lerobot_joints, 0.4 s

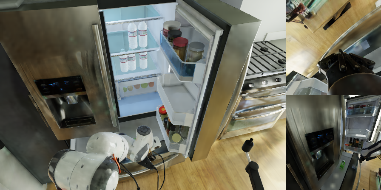R joints -50 -18 19 -166 14 152 -6, 300 -200 234, 6 -4 -100, 61 79 0, 0. Camera -268 -109 1322, 73 -11 -68, -17 -99 -2
{"j1.pos": -50.0, "j2.pos": -18.3, "j3.pos": 19.2, "j4.pos": -165.5, "j5.pos": 13.7, "j6.pos": 151.9, "j7.pos": -6.0, "grip.pos": 0}

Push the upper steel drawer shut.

{"j1.pos": -51.9, "j2.pos": -6.3, "j3.pos": 20.6, "j4.pos": -165.9, "j5.pos": 10.3, "j6.pos": 163.9, "j7.pos": -3.7, "grip.pos": 0}
